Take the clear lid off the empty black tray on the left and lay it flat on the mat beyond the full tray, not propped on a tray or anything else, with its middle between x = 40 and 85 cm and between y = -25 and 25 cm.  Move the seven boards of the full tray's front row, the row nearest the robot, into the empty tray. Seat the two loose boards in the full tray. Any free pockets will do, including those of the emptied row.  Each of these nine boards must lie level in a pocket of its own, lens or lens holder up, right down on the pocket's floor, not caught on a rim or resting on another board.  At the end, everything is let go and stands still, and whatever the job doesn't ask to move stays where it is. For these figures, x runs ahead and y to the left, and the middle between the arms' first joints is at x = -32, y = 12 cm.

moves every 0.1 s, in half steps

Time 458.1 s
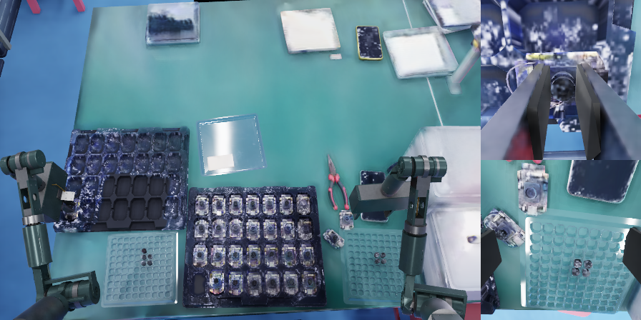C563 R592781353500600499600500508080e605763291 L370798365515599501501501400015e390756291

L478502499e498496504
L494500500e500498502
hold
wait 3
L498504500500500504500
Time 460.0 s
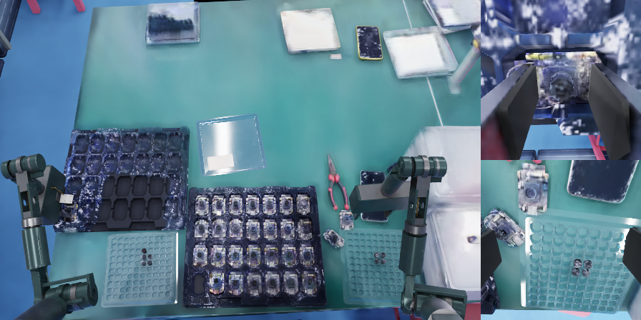C563 R592781353500600499600500508080e605763291 L367804365513599501502500400031e388757289

hold
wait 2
L500488498
L500476500
L500480500
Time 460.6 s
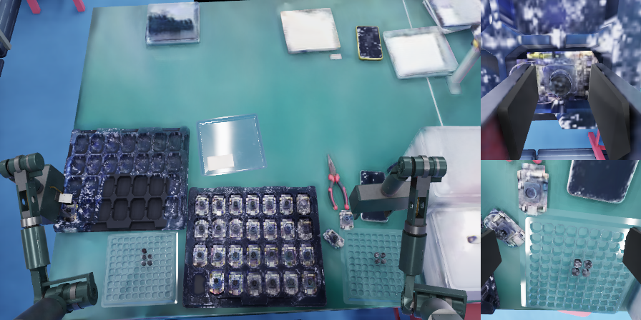C563 R592781353500600499600500508080e605763291 L367801365513599501502501400031e388757289

L500480502
L500474500
L500482500
L500494502
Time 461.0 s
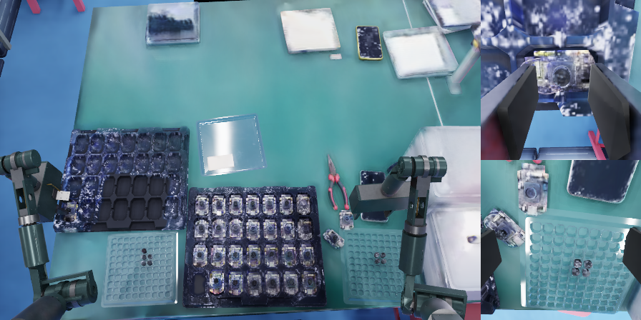C563 R592781353500600499600500508080e605763291 L367797365513599501502501400031e388756291

hold
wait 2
L504500500e500502498
L518500503500500502500e502504496
L538500504500500506500e506508492
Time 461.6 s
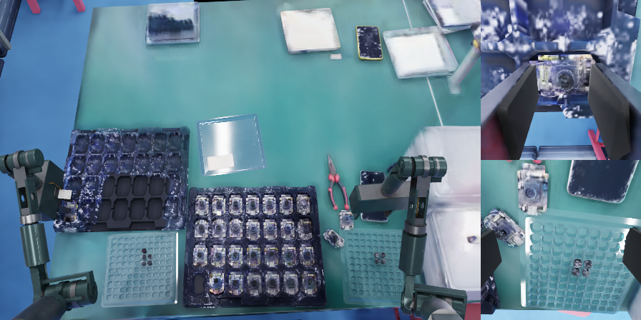C563 R592781353500600499600500508080e605763291 L369797366511599501503501400031e389756290

L558502505500500508500e511510491
L578504504500498508500e513512489
L598504499500498508500e517514487
L619506493500500508500e521516485
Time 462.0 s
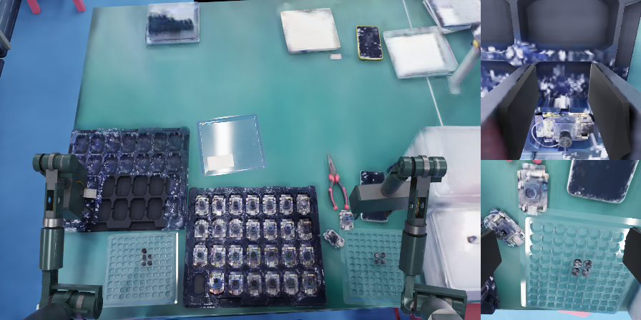C563 R592781353500600499600500508080e605763291 L388797366505600501505501400031e392759288

L633508485502502506500e523516483
L646510472502502506500e525518479
L661510457e529518478
L670508441502502500500e531518476
